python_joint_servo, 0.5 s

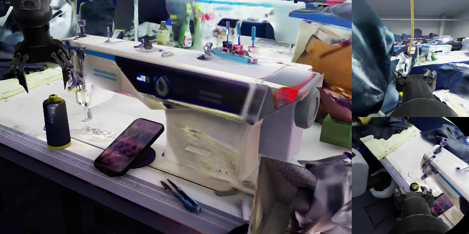R joints -53 -52 -31 123 68 10 -37, 211 -426 138, 25 28 -93, 77 -64 1, 76. L joints 38 -47 -4 -112 -59 33 -33, 655 205 226, 95 -14 -28, -15 -99 0, 90. Camera -294 -1108 419, 76 51 -40, 56 -83 0
right.servo_j([-0.929, -0.909, -0.548, 2.155, 1.186, 0.180, -0.644])
right.gripper.move(0.076)
left.servo_j([0.668, -0.820, -0.076, -1.950, -1.026, 0.575, -0.569])
left.gripper.move(0.090)

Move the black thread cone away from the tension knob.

right.servo_j([-0.952, -0.895, -0.571, 2.104, 1.177, 0.224, -0.660])
